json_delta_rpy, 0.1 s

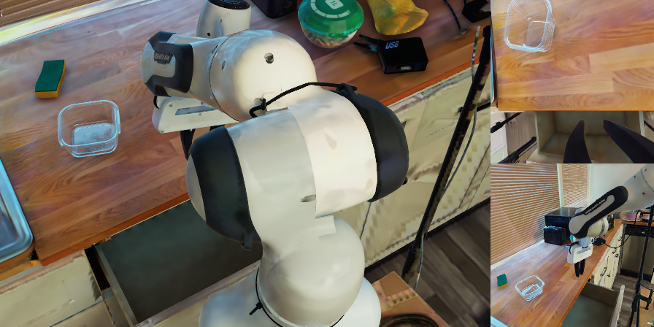R 418 -40 285, -7 26 -96, -6 -96 -26, 30. Camera -287 216 1212, 55 -28 -79, -45 -89 0

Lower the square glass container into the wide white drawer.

{"arm": {"position": {"x": 22.1, "y": 11.0, "z": 3.3}, "rotation": {"roll": -0.2, "pitch": -0.6, "yaw": -1.5}, "grip": 0.49}}
